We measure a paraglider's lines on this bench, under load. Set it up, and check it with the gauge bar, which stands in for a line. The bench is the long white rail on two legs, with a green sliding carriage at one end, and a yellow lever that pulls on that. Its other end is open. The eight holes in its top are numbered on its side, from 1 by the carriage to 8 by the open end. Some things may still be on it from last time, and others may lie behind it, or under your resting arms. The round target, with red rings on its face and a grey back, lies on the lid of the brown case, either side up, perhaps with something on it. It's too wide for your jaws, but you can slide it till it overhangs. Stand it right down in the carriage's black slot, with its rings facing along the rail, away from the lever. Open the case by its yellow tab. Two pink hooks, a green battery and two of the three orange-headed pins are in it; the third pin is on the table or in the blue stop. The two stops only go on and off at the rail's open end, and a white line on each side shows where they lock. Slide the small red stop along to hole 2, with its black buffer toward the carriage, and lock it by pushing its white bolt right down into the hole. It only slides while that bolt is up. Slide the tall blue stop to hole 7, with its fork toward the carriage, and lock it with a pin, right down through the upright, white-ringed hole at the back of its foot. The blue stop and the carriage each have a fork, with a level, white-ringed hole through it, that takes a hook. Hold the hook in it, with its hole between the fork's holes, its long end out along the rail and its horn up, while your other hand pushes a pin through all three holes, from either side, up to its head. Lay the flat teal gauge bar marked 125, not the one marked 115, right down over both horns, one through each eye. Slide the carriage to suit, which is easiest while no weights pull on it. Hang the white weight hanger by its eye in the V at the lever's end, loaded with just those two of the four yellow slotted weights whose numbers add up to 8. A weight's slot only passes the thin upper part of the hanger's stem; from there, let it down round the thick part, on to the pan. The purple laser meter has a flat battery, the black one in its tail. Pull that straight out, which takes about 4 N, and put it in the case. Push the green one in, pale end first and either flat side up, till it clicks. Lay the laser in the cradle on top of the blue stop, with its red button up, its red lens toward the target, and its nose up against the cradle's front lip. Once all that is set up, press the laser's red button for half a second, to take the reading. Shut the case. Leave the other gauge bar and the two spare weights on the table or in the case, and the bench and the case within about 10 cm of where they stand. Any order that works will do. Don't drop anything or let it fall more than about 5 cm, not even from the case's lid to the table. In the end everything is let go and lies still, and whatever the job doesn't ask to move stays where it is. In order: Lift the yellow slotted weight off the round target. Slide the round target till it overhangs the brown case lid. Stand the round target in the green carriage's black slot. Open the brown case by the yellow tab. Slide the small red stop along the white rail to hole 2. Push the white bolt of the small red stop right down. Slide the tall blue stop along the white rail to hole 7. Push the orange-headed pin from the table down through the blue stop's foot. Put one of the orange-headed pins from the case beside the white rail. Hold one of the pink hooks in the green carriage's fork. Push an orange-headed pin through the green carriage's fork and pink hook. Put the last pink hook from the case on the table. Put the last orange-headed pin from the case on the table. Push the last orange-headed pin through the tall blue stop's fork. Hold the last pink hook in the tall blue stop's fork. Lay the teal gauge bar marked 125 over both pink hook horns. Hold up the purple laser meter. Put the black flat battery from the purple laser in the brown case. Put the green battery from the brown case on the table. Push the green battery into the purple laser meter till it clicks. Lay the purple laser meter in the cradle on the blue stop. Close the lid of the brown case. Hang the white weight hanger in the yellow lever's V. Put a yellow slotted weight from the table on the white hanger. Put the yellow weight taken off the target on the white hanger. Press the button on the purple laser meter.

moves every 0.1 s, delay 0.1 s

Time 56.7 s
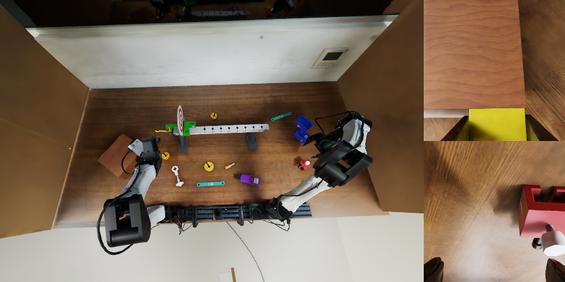C570 R615710311465593485542501409065 L408713312443571541559500581033

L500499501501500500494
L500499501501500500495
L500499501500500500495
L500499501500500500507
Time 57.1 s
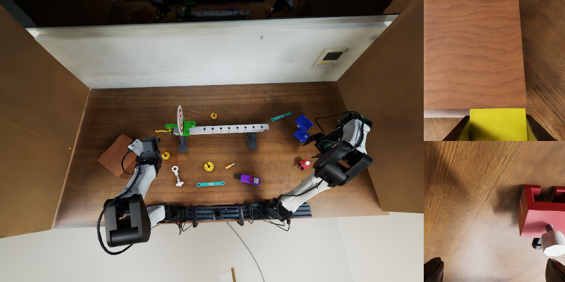C570 R615710311465593485542501409065 L408713312443571541559500581033

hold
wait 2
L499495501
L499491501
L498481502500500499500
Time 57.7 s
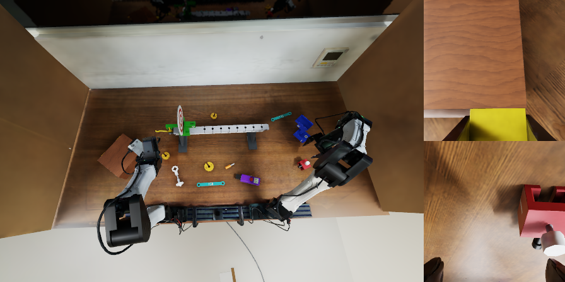C570 R615710311465593485542501409065 L408713312443571541558500581033

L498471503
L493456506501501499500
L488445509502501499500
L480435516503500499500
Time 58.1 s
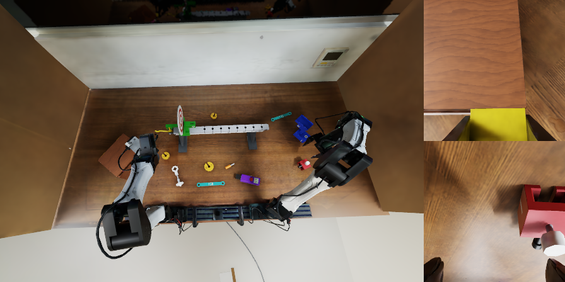C570 R615710311465593485542501409065 L408705312448577537559502581033

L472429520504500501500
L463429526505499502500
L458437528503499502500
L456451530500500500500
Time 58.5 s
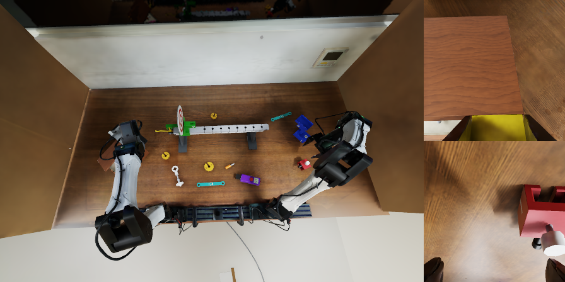C570 R615710311465593485542501409065 L399685319449578537559499581033

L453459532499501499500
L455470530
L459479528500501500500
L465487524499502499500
